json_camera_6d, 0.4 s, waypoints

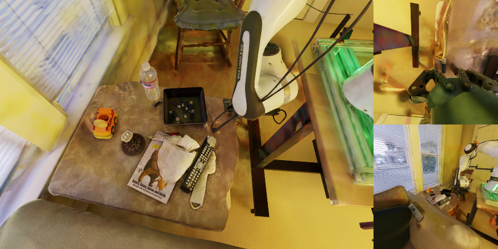R 208 -46 815, 0 45 89, -100 4 -2, 50. Camera 721, 0 -45 -89
{"arm": {"position": [0.208, -0.046, 0.815], "rotation": [0.045, 0.892, -0.450, -0.999, 0.039, -0.022], "gripper": 0.050}}

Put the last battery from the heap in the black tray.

{"arm": {"position": [0.211, -0.046, 0.813], "rotation": [0.042, 0.891, -0.452, -0.999, 0.036, -0.022], "gripper": 0.050}}
